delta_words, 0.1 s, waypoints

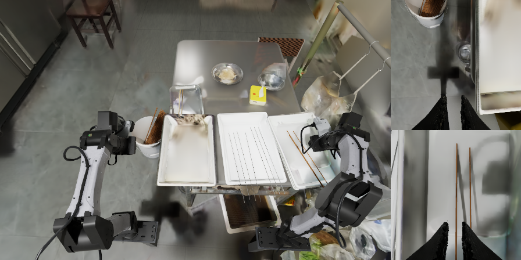R 512 786 443, -3 90 43, 99 -4 15, 17. L -255 736 399, 16 90 40, 99 -15 -7, 18. Camera 951, 0 84 55, 100 0 0

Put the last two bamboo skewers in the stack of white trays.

R left 7 up 8 near 18 tipnear 4 tipleft 2 open 1 L right 0 tipaway 0 close 1
